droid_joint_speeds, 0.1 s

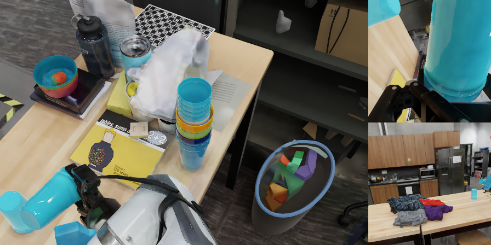R joints -77 0 36 -140 157 142 -59, 385 493 218, 43 86 -26, 37 10 93, 74. Camera 145 159 910, 54 20 -82, 35 -94 0

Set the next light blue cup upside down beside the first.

[0.04, 0.32, 0.06, 0.14, -0.10, 0.14, 0.50, 0.40]
